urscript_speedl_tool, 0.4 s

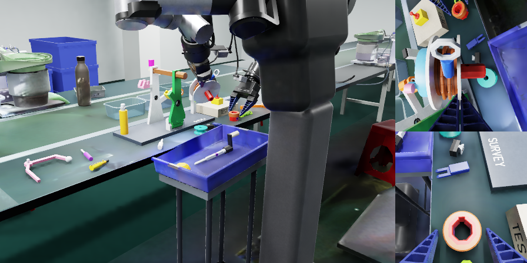R 163 438 1511, -51 71 -49, -70 -1 72, 61. L 17 279 1315, 16 77 61, 42 51 -75, 4. Camera 473, 0 33 94, 100 -1 0

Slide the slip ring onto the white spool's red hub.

speedl(in_tool([0.000, 0.001, 0.025, 0.01, -0.01, 0.00]), a=5) # right
rq_move(203) # right
speedl(in_tool([0.000, 0.000, 0.000, 0.00, 0.00, 0.00]), a=5) # left
rq_move(255) # left
